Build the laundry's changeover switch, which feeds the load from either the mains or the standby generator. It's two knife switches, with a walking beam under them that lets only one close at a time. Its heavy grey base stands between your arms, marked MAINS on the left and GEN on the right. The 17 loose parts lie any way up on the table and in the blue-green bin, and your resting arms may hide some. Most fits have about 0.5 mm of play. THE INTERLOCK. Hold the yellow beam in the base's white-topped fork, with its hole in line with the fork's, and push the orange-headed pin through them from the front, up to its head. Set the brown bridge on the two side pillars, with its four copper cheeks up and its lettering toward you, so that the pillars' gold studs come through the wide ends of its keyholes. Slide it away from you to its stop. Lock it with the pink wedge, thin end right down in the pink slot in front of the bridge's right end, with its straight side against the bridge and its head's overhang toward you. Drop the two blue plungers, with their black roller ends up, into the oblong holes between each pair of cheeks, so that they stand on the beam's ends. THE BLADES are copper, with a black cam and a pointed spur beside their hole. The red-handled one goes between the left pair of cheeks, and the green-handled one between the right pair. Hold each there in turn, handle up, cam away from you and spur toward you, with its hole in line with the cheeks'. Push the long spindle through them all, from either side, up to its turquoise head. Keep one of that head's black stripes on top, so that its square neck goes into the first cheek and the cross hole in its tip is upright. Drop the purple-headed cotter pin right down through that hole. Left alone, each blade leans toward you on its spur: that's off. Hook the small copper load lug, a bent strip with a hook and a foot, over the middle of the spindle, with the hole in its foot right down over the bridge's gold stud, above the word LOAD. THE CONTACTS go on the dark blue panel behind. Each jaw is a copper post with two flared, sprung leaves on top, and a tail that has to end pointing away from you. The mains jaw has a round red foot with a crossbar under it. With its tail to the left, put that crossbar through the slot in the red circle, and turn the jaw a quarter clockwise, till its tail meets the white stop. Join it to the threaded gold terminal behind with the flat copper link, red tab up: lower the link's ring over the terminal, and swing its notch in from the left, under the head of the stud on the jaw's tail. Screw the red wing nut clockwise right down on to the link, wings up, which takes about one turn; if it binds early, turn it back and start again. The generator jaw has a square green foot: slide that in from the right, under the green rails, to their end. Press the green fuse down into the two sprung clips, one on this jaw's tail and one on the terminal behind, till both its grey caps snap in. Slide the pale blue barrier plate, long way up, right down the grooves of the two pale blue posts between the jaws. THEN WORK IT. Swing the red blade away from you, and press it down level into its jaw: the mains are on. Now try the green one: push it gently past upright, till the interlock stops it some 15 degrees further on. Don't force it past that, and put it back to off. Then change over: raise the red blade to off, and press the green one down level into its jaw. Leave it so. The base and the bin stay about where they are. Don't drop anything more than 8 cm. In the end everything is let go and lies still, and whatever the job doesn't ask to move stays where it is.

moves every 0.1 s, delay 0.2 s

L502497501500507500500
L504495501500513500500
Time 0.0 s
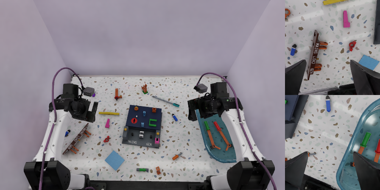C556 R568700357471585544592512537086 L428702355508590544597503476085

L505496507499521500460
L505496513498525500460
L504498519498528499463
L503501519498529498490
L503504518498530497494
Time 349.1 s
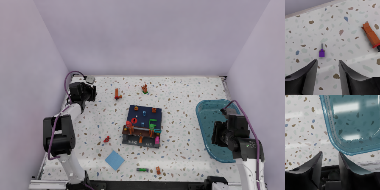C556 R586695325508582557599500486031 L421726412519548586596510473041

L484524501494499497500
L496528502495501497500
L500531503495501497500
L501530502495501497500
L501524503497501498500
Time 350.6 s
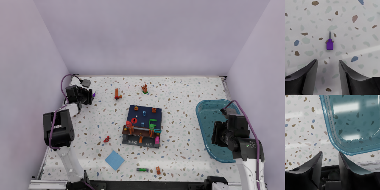C556 R586695325508582557599500486031 L413739412518554582597504476041

L502508503
L502507503
L502504502
hold
L500498501
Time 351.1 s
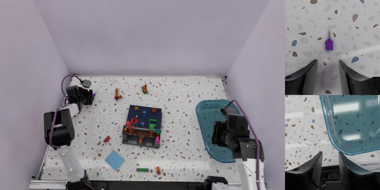C556 R586695325508582557599500486031 L413742413519555581597503475041

L500498501
hold
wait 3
L502503507500500498500
L504505513501500497500
L505508516501500496500
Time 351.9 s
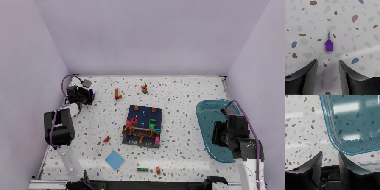C556 R586695325508582557599500486031 L413741414519554582597503475041

L505510511500500496500
L506510508
L506508507
L506507508
L506508507
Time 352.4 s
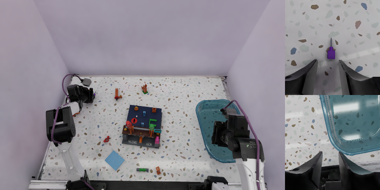C556 R586695325508582557599500486031 L413743418521552583597501476041

L505508505
L505508505
L504507505
L504506504
L503504502
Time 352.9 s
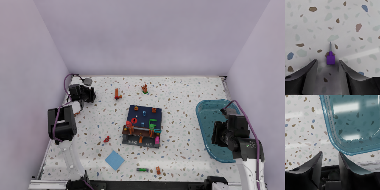C556 R586695325508582557599500486031 L414745421521552583597500475041

L503503501
L502503501
L502503501
L502504500
L502504499
L502503499
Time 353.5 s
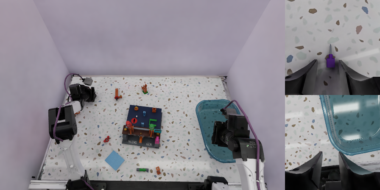C556 R586695325508582557599500486031 L415746422522552583597500475041

L501503499
L500503499
L499503499
L499503498
L499503498
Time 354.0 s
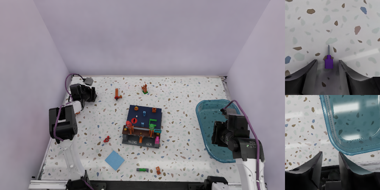C556 R586695325508582557599500486031 L415746422522551583597500475041

L499503498
L499502498
L499502498
L499502498
L499502498
L499502498
L500502498
L500502498
L500502498
L500502498
L500502498
L500502498
L500502498499500500460
L500502498499500500460
L501502498499500500471
L501502498499501500485
L501502498499501500485
L501502498499501500485
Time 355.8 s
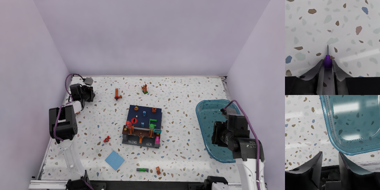C556 R586695325508582557599500486031 L415746422521552583597500475015

L501502498
L501502498
L501502498
L501502498
L501502498
L501502498
L501502498
L501502498
L501502498
L501502498
L501502498
L501502498
L501502498
L501502499
L501502499
L501502499
R496502497499501503500 L501499499
R491504493498503506500 L501496498
R484509487495505511513 L500490499
R477515482490508515513 L500484499500500500490
R471522478485509518510 L502478497499499498490
R468526475481510519500 L504472496498498496490
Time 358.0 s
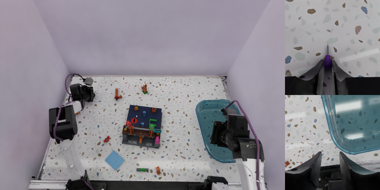C556 R583696324505583556598506482043 L415746421522552582597500474015

R468528471478512519500 L514468493495496490490
R469530469475513518500 L523464491492494485490
R470529467473514517500 L532462491491492481490
R471526466473515516500 L537459492491491479490
R472523464472516514500 L538456494491490479490
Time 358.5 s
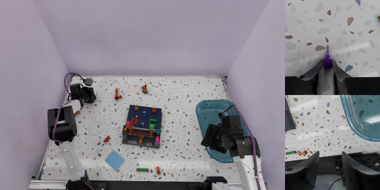C556 R573702318493591540592522468043 L421746414526562574597486478015

R473521462471516513500 L536454495492489479490
R472518461470511509500 L533451495492488480490
R471516460470508507500 L533448496493487481490
R471513464473497502500 L532445497493487481490
R473511469477489499500 L532442498494486482490
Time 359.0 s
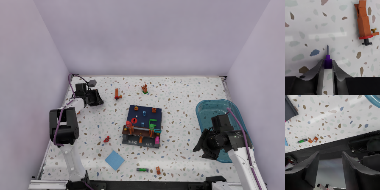C556 R563707309483597517584523451043 L435744403534573559592460496015

R476508474482482497500 L532441498494486483490
R479504479487479497500 L531442497493485483490
R481500484492477497500 L531442496492485484490
R482498485495476498500 L530443495492485484490
R483499485495474497500 L529444493491484485490
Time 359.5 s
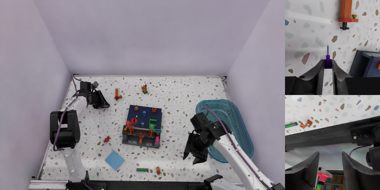C556 R552710304484599495593513466043 L447737393541579546582446521015

R485501484495472496500 L529445491490484486490
R485501484496472496500 L529445491490483487490
R486502484496471496500 L528446490490483487490
R486502483497471496500 L527446489489483488490
R487503483497471495500 L525447488489483488490
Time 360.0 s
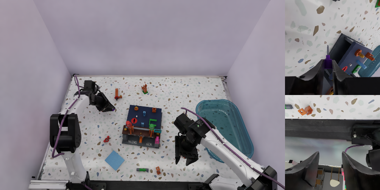C556 R543710300488599487599511497043 L457730383545583532568444548015

R487503482497471495500 L524448487488482490490
R487504482498471495500 L524449485488482490490
R488504482498471495500 L523450484487482491490
R488505481499471495500 L522450484487482492490
R487507482500471495500 L521452483486482493490
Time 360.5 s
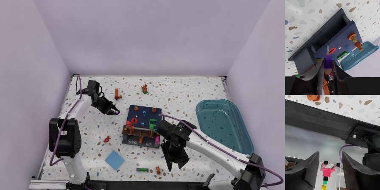C556 R534712294496598482595509531043 L465721371549586518553455572015

R485509483502471495500 L520453482486481494490
R479516491506479497500 L518454481486482495490
R473522499510487499500 L516456482487482496490
R478520505510494500500 L512461489492485496490
R482518516511505501500 L512462488491484497490
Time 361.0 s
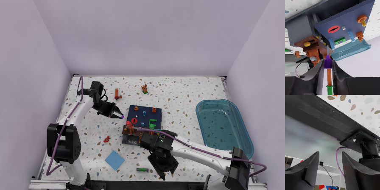C556 R525716288503599485581506558043 L472712359550587503537476590015

R486517525511514502500 L512462485490484498490
R489518531512520504500 L514464482489483498490
R491520533511522504500 L514465483490483498490
R498520525508518501500 L511469492495486498490
R502521515505512499500 L507483499498490499490
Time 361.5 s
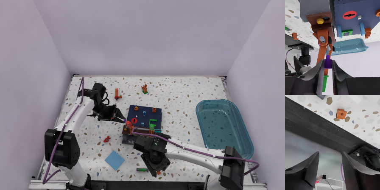C556 R517721296496600497587505549043 L476706350550586493522495597015

R506523507502507497500 L505495504501493499490
R509526503501505495500 L504502507502495499490
R510524502500504494500 L504503508504496499490
R511522501500503494500 L505500511506497498490
R512520500499503494500 L505498513507498498490
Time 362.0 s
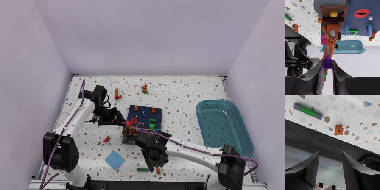C556 R516727299494600502591505541043 L477707346550586488515505599015

R514519499499502493500 L505498513507498498490
R514518499499502493500 L505499513507498499490
R514519498499501493500 L504501512506498499490
R515517498499501493500 L504500512506498499490
R514514498499501493500 L504497513506498499490
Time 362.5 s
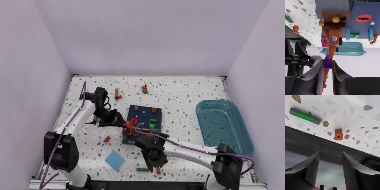C556 R516731300495600501592504540043 L477709346550586487515506599015

R513511498499501494500 L504495514507498499490
R513510498499501494500 L504494514507498499490
R513509498500501494500 L504494514507498499490
R514509498499501494500 L504494514506498499490
R513507498499501495500 L503494512506498499490
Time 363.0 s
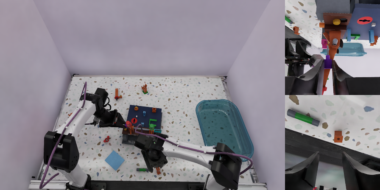C556 R516732300496600501592504540043 L477710346550586488514506599015

R509505499500501496500 L502494510505499499490
R506502499 L501495507504499499490
R503500499 L501495505
L501495503
L500495502
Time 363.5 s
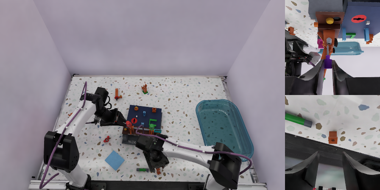C556 R519734300500600501592500539043 L478710348551586492513502599015

L500496500
L500497499
L500498499
L500498499
L499498499
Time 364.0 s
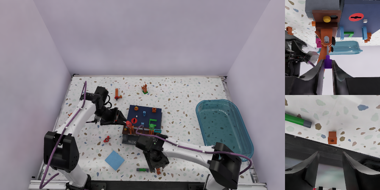C556 R519734300500600501592500538043 L478709349551586493512500599015

L500499498
L500499498
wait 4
L500502499
hold
hold
L500503498
L501505498
L501507497
L501509497500500501490
L500508497
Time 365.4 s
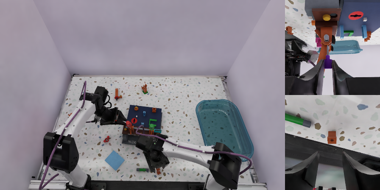C556 R519734300500600501592499538043 L478709349551586493513500599015

L500506500
L500503501
L499503502
L499503501
L499503501
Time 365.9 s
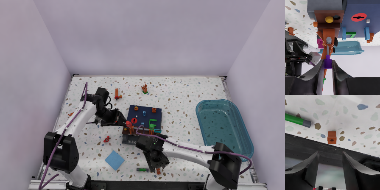C556 R519734300500600501592499538043 L479710348551586493514500599015

L499503501
L499502502
L499502501
hold
hold
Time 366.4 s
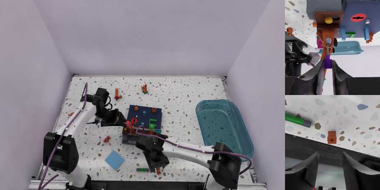C556 R519734300500600501592499538043 L478710348551586494513500599015

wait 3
L499500500
L499502500
L499502500
L499503500
L499502501
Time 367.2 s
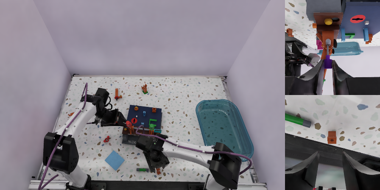C556 R519734300500600501592499538043 L478711348550586494513500599015

L499502501
L499502501
L499503501
L499503501
L499504500
L499505500
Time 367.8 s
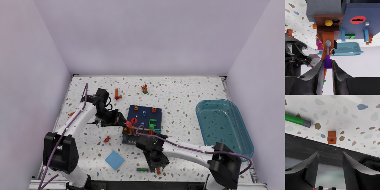C556 R519734300500600501592499538043 L478712348551586494513500599015

L499507500
L499508500
L499509500
L500509500
L500510500
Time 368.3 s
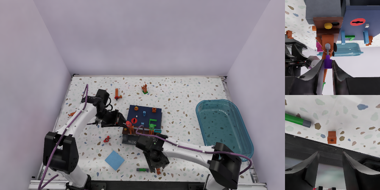C556 R519734300500600501592499538043 L478714348551586494513499599015

L500510500
L500511500
L500509500
L500507500
L500505500
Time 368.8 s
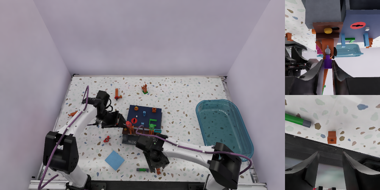C556 R519734300500600501592499538043 L478716348551586495513498599015

L500505500
L500504500
L500504500
L500504500
L500504500
L500504500
L500504500
L500500500500500500490
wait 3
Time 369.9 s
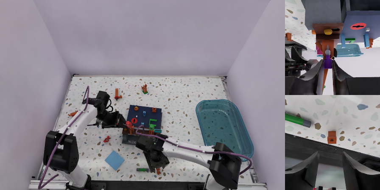C556 R519734300500600501592499538043 L479716348551586495513499599015

L500500500500500500528
L500500500500500500528
L500500500500500500526
hold
L500497500
L500497500
L500497500
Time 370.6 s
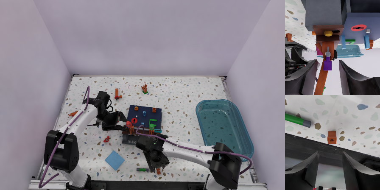C556 R519734300500600501592499538043 L478717348551586494513499599042

L500497500
L500497500
L500497500
L500497500
L500497500
L500497500
L500498500
L500498500
L501498500
L501498500
L501498500
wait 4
R500508501
R501514501
R501518501
R498516503
R494514504
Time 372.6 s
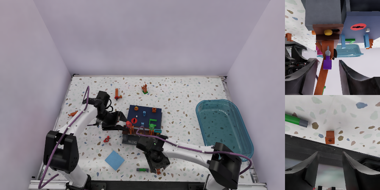C556 R521736299502600500592498538043 L478716348551586494513499599042

R494514504
R495515503
R497517503
R497514503
R497514503
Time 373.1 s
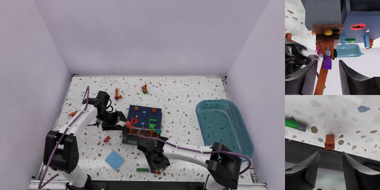C556 R521739299500600501592499538043 L478716348551586494513499599042

R497514503
R497513503
R498511502
R498509502
R498508502
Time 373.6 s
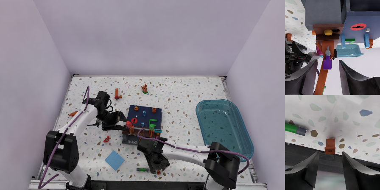C556 R520741299500600501592500538043 L478716348551586494513499599042

R499508502
R499508502
R499507501
R500504501
hold
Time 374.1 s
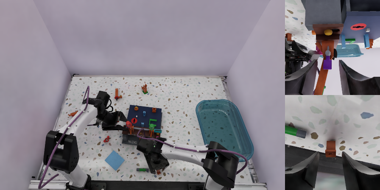C556 R520743299501600501592499538043 L478716348551586494513499599042

hold
hold
R500500500500499500460
R500500500500500500460
R500500500500500500469
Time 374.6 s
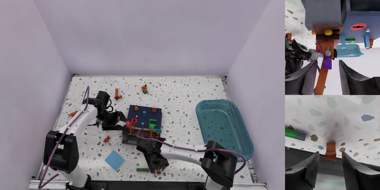C556 R520744299500600501592499538032 L478716348551586494513499599042

R500500500500500500483
R500500500500500500483
R500500500500500500483
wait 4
L499496499
L498493498
L496485497
L494478495501501500500
L489469494503503501500
L485465492504506501500
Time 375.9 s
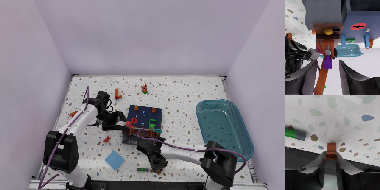C556 R520744299500600501592499539018 L478715348551586494513499599042

R501496500 L482473493505513503500
R502492500 L480484493506519505500
R502484501501500501490 L481497491505525507500
R501476503 L481509490503528509500
R491468504506493504490 L479518490501529509500
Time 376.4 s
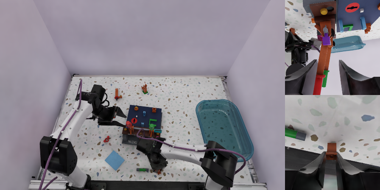C556 R520744300500600501592499539018 L476702348551586497525488596042

R480461506509487507490 L478520489501530509500
R469460504513481509490 L476518489501530508500
R466462500514477509490 L476517488501531507500
R464466497516476509490 L475519488500531507500
R463467499517476510490 L474521487499531506500
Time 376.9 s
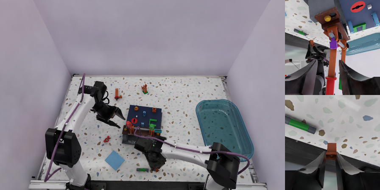C556 R514735300494600507586502550018 L472706347543589487555486582042

R457469505520480512490 L474529483494529505500
R452470511521484515490 L475535480491527504500
R456474513518489515490 L478531482491520504500
R453479520519495517490 L480530479489516504500
R450483525519498518490 L481530476487513504500
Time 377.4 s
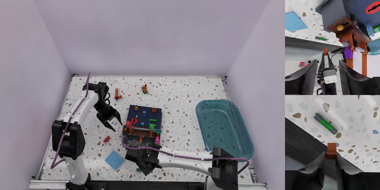C556 R502729299482596520571499570018 L467714344535590473577489562042

R451484524518500518490 L482528477486511504500
R448486527519502519490 L483528477485509504500
R447486530520504520490 L483525478486508503500
R452486527518504519490 L485520480488507503500
R452485529519505520490 L486515484490506503500
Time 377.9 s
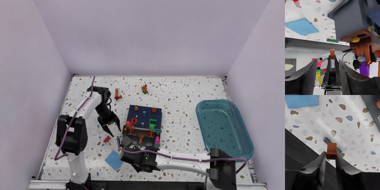C556 R490728306469588536571497570018 L465722339530587462583495555042

R452484530520507521490 L488510488492504503500
R461486524517506518490 L488508489493504503500
R461484525518508519490 L489507489493503503500
R463481525518508520490 L489507489493503503500
R467480522516508518490 L489507489493503503500
